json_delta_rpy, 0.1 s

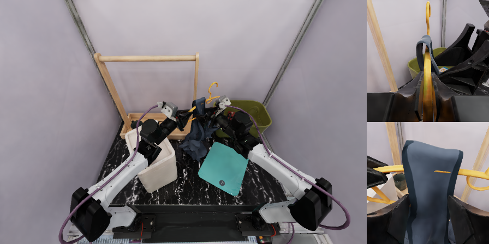R 385 -31 405, 72 68 14, 68 -73 6, 57. L 350 32 439, 64 -71 31, -73 -68 -3, 11. Camera -115 55 869, 69 0 -73, -1 -100 -1

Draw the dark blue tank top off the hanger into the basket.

{"right": {"position": {"x": 1.0, "y": -1.6, "z": 11.9}, "grip": 0.44}, "left": {"position": {"x": -0.2, "y": -0.5, "z": -0.4}, "grip": 0.00}}
